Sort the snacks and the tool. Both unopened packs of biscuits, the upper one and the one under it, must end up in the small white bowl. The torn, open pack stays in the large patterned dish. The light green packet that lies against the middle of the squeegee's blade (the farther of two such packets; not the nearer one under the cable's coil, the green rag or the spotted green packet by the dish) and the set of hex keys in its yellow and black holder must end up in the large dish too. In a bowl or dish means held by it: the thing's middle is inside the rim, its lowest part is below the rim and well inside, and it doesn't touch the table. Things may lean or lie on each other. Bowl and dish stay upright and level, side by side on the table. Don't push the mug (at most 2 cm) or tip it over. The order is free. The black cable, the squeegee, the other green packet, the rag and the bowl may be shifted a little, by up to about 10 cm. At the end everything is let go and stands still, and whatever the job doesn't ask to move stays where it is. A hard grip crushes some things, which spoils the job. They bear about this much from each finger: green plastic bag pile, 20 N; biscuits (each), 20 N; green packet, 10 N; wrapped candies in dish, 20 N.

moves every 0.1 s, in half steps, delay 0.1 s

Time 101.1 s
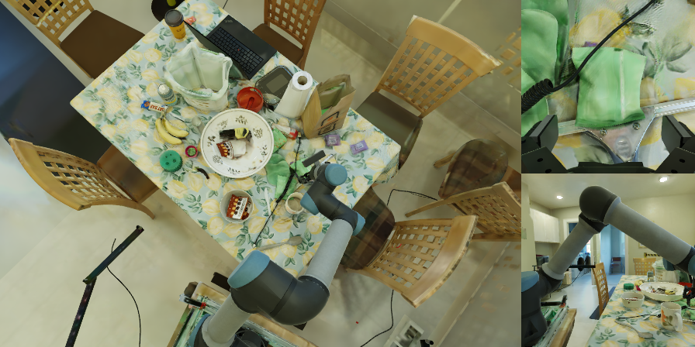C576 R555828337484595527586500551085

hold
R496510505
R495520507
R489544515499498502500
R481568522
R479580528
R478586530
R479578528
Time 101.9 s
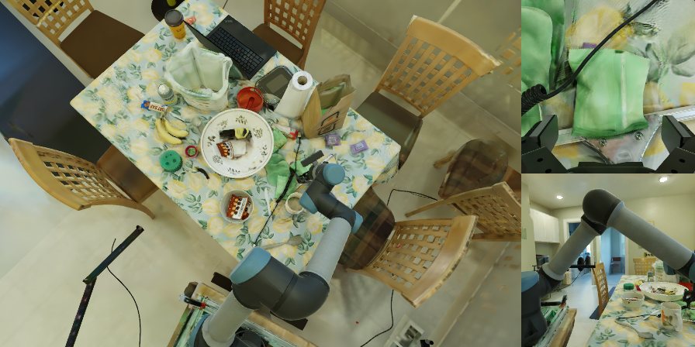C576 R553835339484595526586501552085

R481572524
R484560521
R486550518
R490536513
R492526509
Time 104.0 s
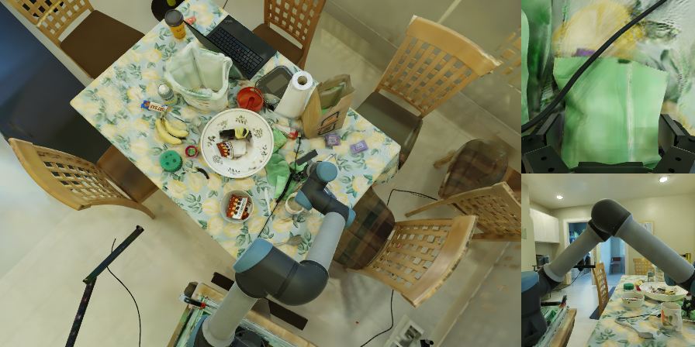C576 R551845342483596525586501552078

R582460492445498465500
R595458491430498454500
R588450493437498459500
R577440494449498467500
R554440495466498479500
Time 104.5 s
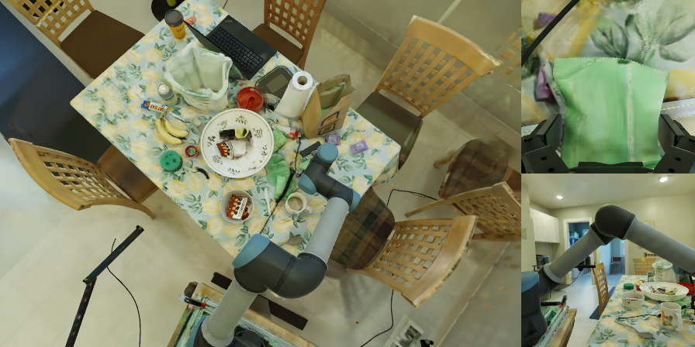C576 R563840341501600496585501552078

R536446498481500488500
R520464500490500493500
R510480502
R506490502
R503496503
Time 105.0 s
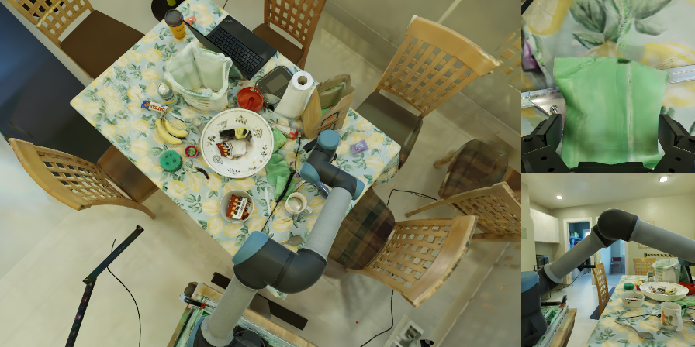C576 R567834340506599487585501552078

R501496503
R501498503
R501498503
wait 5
R495488502
R492478503502498501500
R472448510505494504500
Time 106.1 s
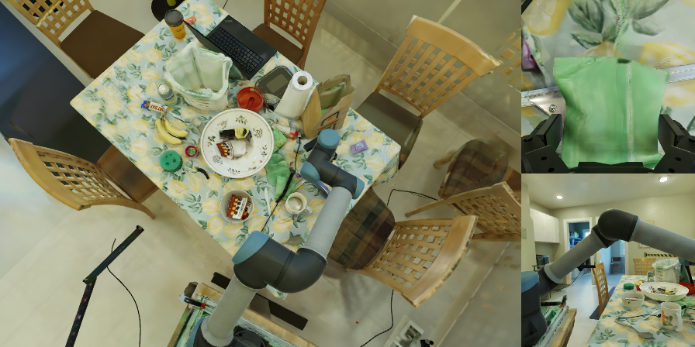C576 R567833341507599487585501552078

R452420516507490505500
R402410529511482509500
R360408541514476513500
R317430553519470517500
R288452560522464520500
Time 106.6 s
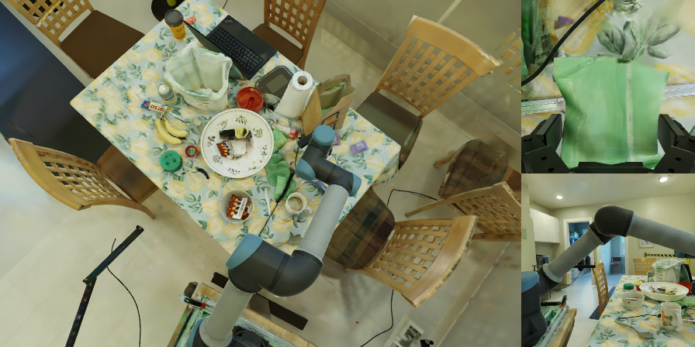C576 R555823345503600492581502559078

R271470566524462521500
R262480566525458524500
R256486568525460524500
R255488568525460522500
R268502562522466520500
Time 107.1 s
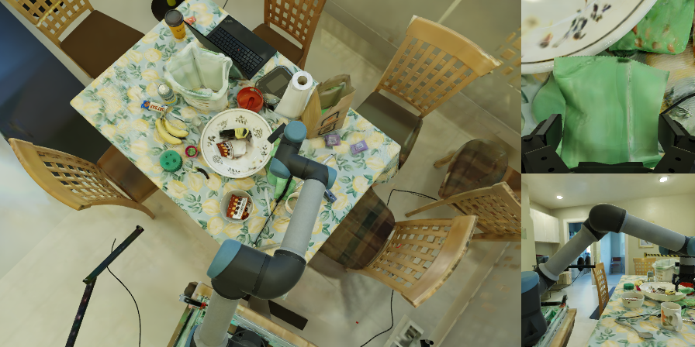C576 R520820355492600503567503574078

R283516558519470517500
R325552546514480513500
R366590533508486508500
R412608521505492504500
R448616510
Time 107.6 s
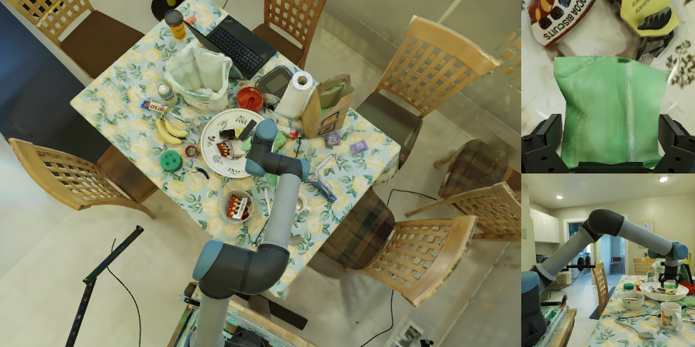C576 R493827363485598510558501582078

R472598503
R485580500
R493554497
R495534496
R497520497499500502507
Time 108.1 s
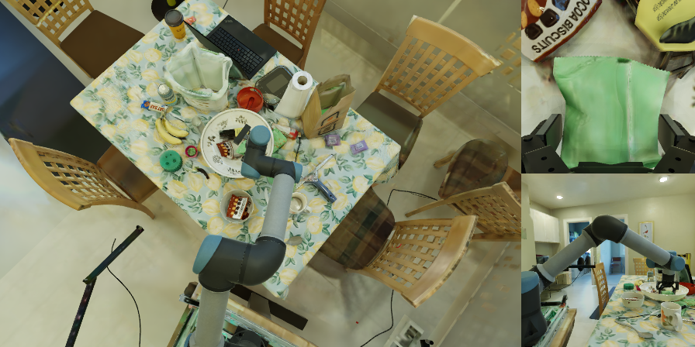C576 R490839364484598511557500582078

R497510497499500502507
R497506497499500502507
R499504497500500500507
hold
hold
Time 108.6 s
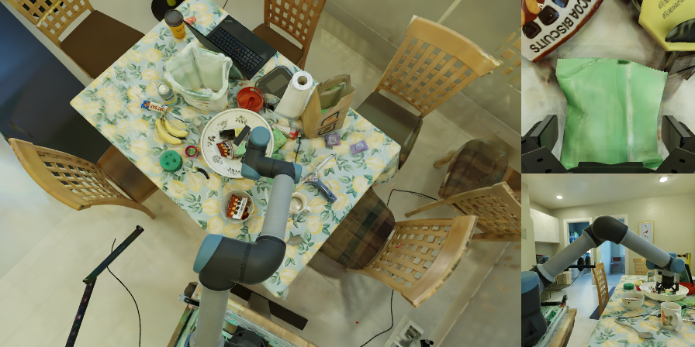C576 R490840364484598510557501582085

hold
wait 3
R500486500
R499474502
R499448502
R499426502
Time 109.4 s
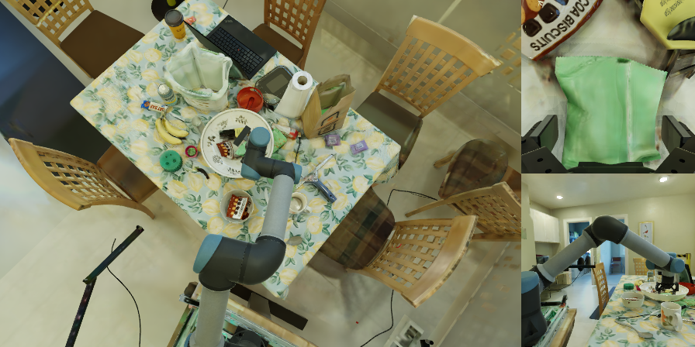C576 R490840363484598510557501582085

R500390504
R500362504
R500354504
R500356504
R500380504
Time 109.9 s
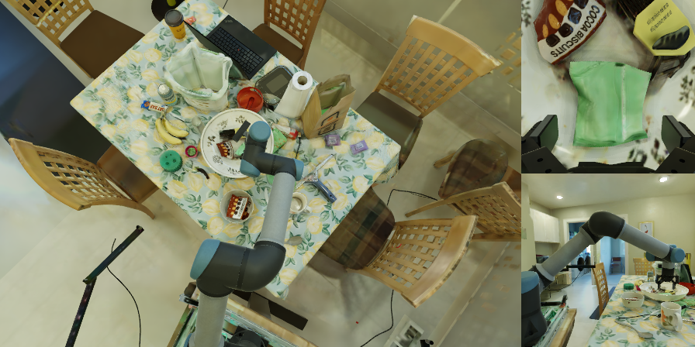C576 R490824363484598510557501582085

R500404504
R499434502
R499458502
R499474502
R499482502
